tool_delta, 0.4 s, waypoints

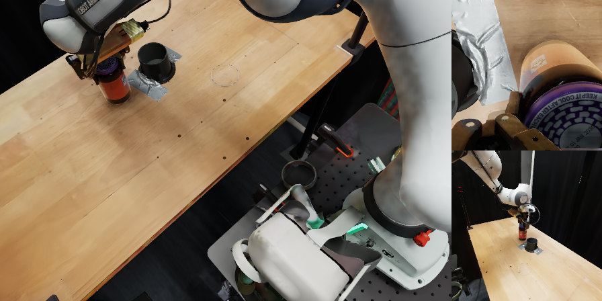R -294 679 561, 1 100 0, -76 0 -65, 73. Camera 770, 0 89 45, 100 0 0

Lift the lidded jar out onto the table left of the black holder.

R500500502500500500514
